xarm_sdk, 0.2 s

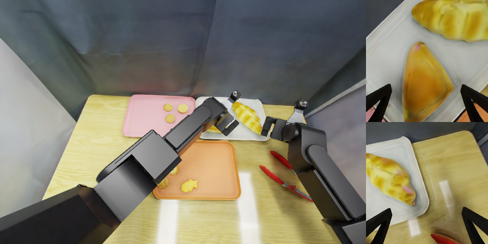R 487 -334 96, 55 -19 -81, -32 -95 0, 99. L 556 -135 54, 34 -33 -88, -75 -66 -4, 99. Base. Camera 215 25 615, 50 -2 -86, 0 -100 2
right.set_servo_cartesian([486.6, -334.5, 95.7, -180.0, -35.6, -18.7])
right.set_gripper_position(844)
left.set_servo_cartesian([555.7, -134.6, 54.2, -177.1, -28.2, -50.0])
left.set_gripper_position(839)
base.move(0.0, 0.0, 0.0)

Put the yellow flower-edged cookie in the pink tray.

right.set_servo_cartesian([486.8, -334.5, 95.5, -180.0, -35.6, -18.7])
right.set_gripper_position(850)
left.set_servo_cartesian([536.9, -117.0, 90.3, -176.6, -30.4, -50.8])
left.set_gripper_position(792)
base.move(0.1, 0.0, -0.1)
